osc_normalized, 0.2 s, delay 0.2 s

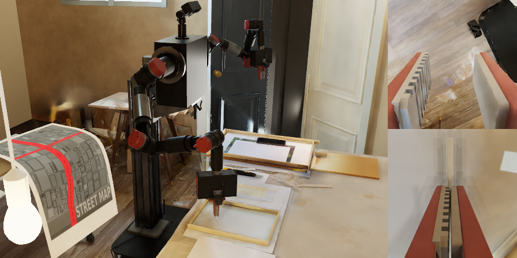R 416 -612 40, 1 0 -100, -88 -47 -1, 1. L 349 459 307, 7 -5 -100, -49 -87 0, 25. Base. Head 0 58. Camera 800 -1901 853, -32 88 -34, 94 34 0

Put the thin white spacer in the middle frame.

[0.000, 0.000, 0.000, 0.000, 0.000, 0.000, 0.60, 0.000, 0.000, 0.000, 0.000, 0.000, 0.000, 0.32, 0.000, 0.000, 0.000, 0.000, 0.000]
